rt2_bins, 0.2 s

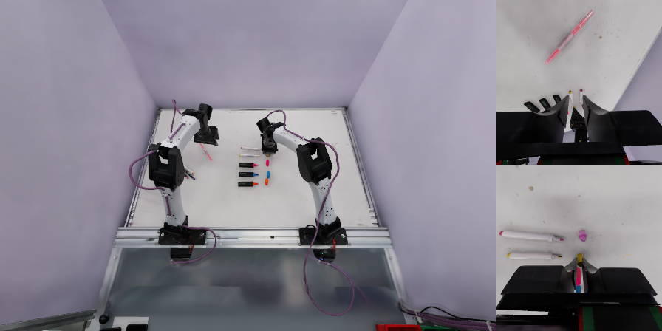R 419 -85 26, 32 0 -95, 1 -100 1, 11. L 432 180 122, 25 1 -97, 96 -10 25, 29. Camera -170 9 975, 48 1 -88, 0 -100 -1

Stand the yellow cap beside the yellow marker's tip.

0 128 128 129 128 129 128 109 128 128 128 128 128 128 171
